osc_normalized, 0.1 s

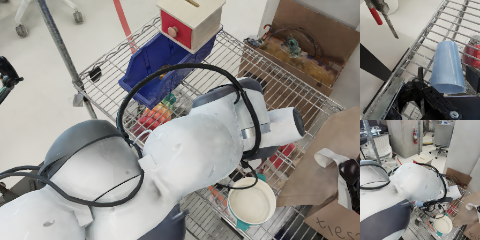R 595 47 21, -40 56 -73, 83 56 -2, 67. Camera 285 -218 925, 34 35 -87, 71 -70 0

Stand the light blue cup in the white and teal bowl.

[-0.002, 0.001, 0.003, 0.000, 0.000, 0.000, -0.53]
